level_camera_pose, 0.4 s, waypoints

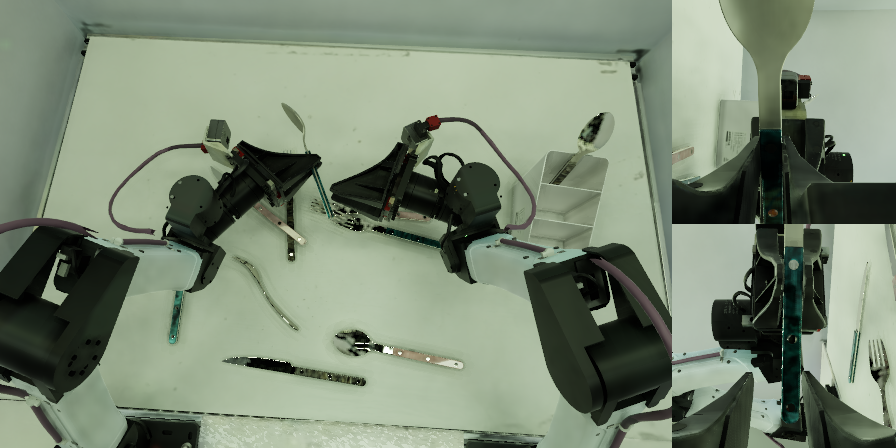R 5 608 232, -93 2 36, 1 100 -2, 30. L -46 620 285, 71 4 71, 0 -100 5, 12. Camera 749, -1 96 28, 100 1 0
R501652308407502536501600498030 L489655321571504571500400505012

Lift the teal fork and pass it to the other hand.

R512653304405508529514597521030 L477656313571524567528404504000
